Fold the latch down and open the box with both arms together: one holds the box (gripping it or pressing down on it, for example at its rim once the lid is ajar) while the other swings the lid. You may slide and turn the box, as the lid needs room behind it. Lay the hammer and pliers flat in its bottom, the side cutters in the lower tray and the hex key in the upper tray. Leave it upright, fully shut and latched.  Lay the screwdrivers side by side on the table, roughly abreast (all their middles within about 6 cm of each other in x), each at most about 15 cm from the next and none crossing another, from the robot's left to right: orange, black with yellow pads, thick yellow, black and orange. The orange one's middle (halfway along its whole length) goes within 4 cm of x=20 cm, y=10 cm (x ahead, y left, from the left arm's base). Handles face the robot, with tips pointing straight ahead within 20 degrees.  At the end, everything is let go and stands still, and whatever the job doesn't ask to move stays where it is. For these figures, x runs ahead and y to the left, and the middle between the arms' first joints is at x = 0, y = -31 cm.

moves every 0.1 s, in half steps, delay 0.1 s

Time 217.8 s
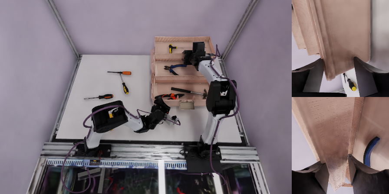C559 R558686443501560580497580440036 L519717374550531581485595473060

R500496504 L491514496497500507500
R498496504 L493514497497500507500
R498496504 L493514497497500507500
R498496504 L493514497497500507500
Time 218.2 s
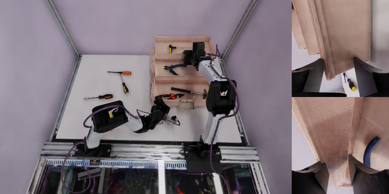C559 R558686444501560580497580440036 L519717374550530581485595474060

R498496504 L493514497497500507500
R500496504 L493514497497500507500
R500496504 L492514499497498507500
R500496504 L493514497497500507500
R498496504 L492512499498498506500
R500496504 L492512499
R501496503 L494512499
R501496503 L492512499
R501496503 L492512499
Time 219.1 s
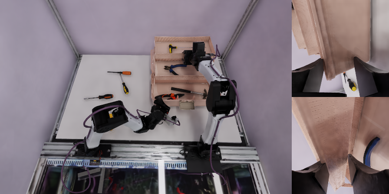C559 R558686444501559580497580441036 L519717374550530581485595474060

R499496502 L492512499
R501496503 L492512499
L492510499
R501496503 L492510499
R499496502 L491512501
R499492497 L491510501
R499488491 L491510501
R501482483 L494510499
R502478475 L494510499
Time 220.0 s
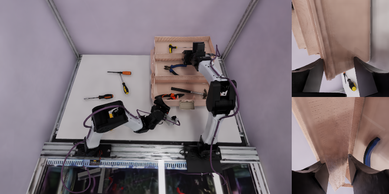C559 R558686444501559581497581441036 L519717374550530581485595474060

R502470464 L494510499
R503464451 L492512499
R502458438 L494510499
R502452423 L494510499
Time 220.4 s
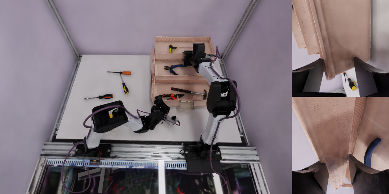C559 R559686443501557582497582443037 L519717374550530581485595474061

R498448408 L496510500
R495448400494496499490 L497510501
R492454390494496499490 L497510501
R490460385492496499490 L497510501
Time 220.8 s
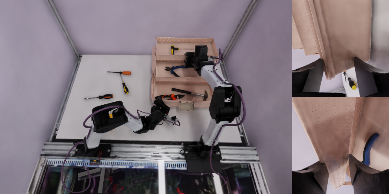C559 R560681435502556583495583445037 L518717374549530582485595474061

R491472379492496499490 L497510501
R491482377492496499490 L497510501
R493496378490496498490 L497510501
R492506379489496500490 L497510501
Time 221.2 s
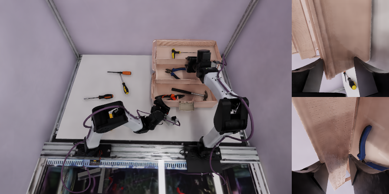C559 R559677421502554584495584446037 L518717374549530582485595474061

R493518388489496500490 L497510501
R495526394487496499490 L497510501
R495532404487496499490 L497510501
R495536413487496499490 L497510501
